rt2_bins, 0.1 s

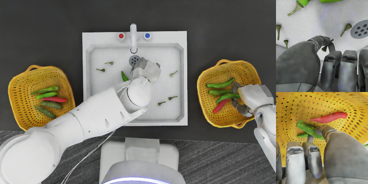R 412 -359 49, -3 4 -100, -99 13 4, 13, tips -43 -83 193, -42 -103 192, -24 -75 101, -4 -76 95, 16 -83 86. L 490 -42 28, 6 5 -100, 96 -28 4, 2, tips -39 88 191, -39 96 190, -21 73 101, -1 75 98, 17 80 87. Camera 435 -1 856, -2 1 -100, 1 -100 -1

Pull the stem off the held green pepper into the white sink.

0 128 128 127 128 128 128 212 128 128 128 128 128 128 128 128 128 128 128 128 128 128 128 127 127 128 130 128 128 241 128 128 128 128 128 128 128 128 128 128 128 128 128 128 128
